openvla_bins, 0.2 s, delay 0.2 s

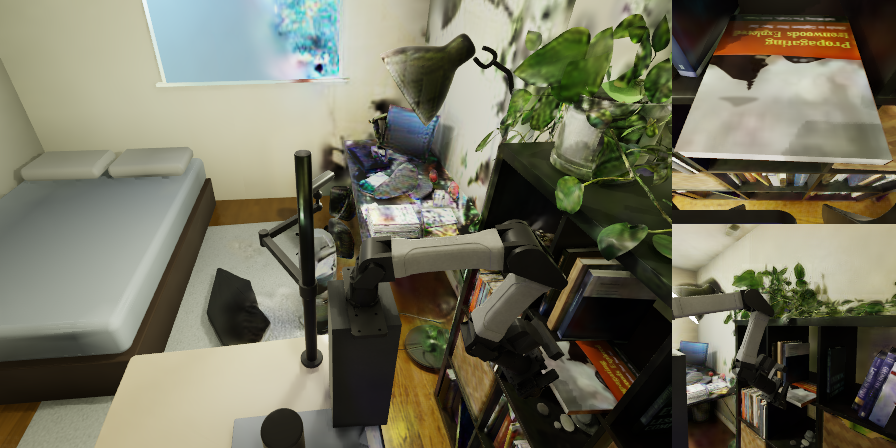R 477 395 921, 80 45 40, 10 57 -82, 66. Camera 838, 0 -83 -56

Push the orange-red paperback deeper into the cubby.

128 128 128 128 128 128 227
